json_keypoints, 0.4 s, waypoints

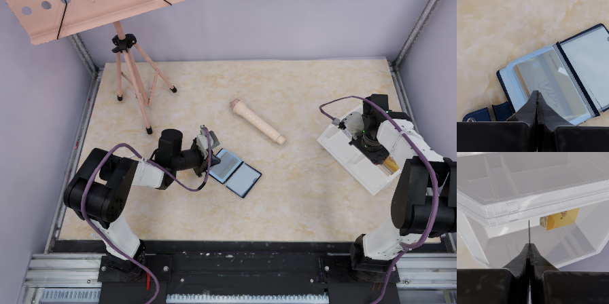R 298 -398 80, 21 -26 -94, 56 -76 34, 0. L 326 85 38, 40 -81 -42, -89 -45 1, 0. Camera -158 15 962, 48 3 -87, 1 -100 -3
{"right": {"points": [272.8, -366.4, 192.6, 292.2, -390.4, 76.2, 303.5, -405.7, 83.0]}, "left": {"points": [277.7, 183.0, 88.4, 316.9, 81.0, 38.0, 334.8, 89.9, 37.7]}}

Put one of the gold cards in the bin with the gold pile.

{"right": {"points": [271.2, -362.5, 172.9, 290.4, -390.9, 57.4, 301.3, -406.0, 64.7]}, "left": {"points": [277.1, 182.7, 86.6, 318.1, 81.9, 35.0, 335.8, 91.2, 34.9]}}
